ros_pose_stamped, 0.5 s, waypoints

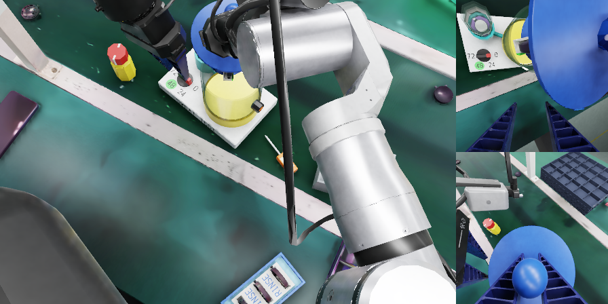R 459 242 287, 20 69 -70, 96 -30 -2, 23. L 363 266 219, 16 -35 -92, 13 -92 37, 44. Camera 188 -68 869, 21 24 -95, 75 -66 0
right_pose: {position: {x: 0.4587, y: 0.2421, z: 0.2874}, orientation: {x: -0.743, y: -0.543, z: -0.309, w: 0.239}}
right_gripper: {position: 0.0229}
left_pose: {position: {x: 0.3629, y: 0.2657, z: 0.2190}, orientation: {x: 0.978, y: 0.078, z: 0.070, w: 0.182}}
left_gripper: {position: 0.0436}

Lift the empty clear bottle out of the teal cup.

right_pose: {position: {x: 0.4638, y: 0.2432, z: 0.2594}, orientation: {x: -0.741, y: -0.542, z: -0.318, w: 0.237}}
right_gripper: {position: 0.0000}
left_pose: {position: {x: 0.4090, y: 0.3048, z: 0.1944}, orientation: {x: 0.960, y: -0.160, z: 0.150, w: 0.171}}
left_gripper: {position: 0.0580}
